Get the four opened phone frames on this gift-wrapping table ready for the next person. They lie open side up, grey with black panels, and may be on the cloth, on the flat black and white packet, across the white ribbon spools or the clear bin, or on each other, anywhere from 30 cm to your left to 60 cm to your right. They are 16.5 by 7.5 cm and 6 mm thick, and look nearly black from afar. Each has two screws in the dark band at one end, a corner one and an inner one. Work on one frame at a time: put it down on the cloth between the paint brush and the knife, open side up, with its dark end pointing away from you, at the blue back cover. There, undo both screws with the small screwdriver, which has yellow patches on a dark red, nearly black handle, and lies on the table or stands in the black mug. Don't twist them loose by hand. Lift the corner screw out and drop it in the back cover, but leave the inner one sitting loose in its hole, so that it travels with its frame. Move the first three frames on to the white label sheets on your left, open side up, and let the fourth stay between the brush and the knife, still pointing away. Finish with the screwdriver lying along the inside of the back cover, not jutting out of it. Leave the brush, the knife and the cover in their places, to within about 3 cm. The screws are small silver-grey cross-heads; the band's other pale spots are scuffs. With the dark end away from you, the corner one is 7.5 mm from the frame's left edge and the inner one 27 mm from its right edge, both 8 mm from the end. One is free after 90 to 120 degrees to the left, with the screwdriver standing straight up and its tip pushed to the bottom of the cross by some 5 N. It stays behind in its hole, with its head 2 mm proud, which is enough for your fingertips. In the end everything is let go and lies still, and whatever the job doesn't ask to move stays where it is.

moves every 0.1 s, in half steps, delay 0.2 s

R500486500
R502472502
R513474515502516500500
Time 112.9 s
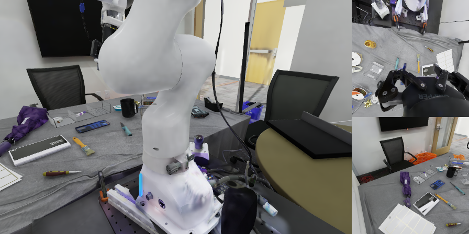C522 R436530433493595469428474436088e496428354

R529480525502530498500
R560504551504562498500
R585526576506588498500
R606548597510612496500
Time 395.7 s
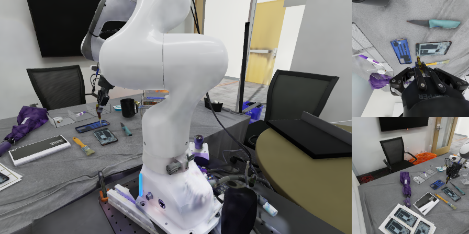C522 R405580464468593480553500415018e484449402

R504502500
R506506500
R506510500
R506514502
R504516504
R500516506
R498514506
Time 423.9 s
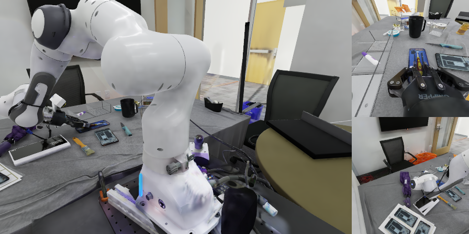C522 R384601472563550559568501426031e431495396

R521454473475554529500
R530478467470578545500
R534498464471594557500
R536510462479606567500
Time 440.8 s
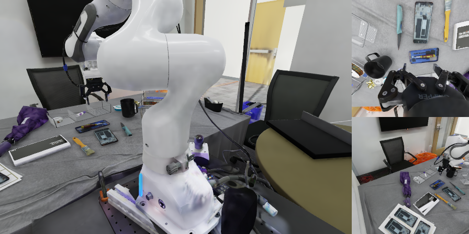C522 R397577481500600500418500443088e473457407

hold
hold
hold
hold
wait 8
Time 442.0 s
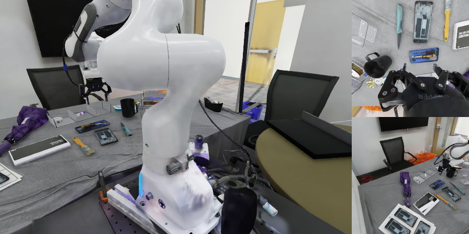C522 R397577481500600500418499442088e473457407

done
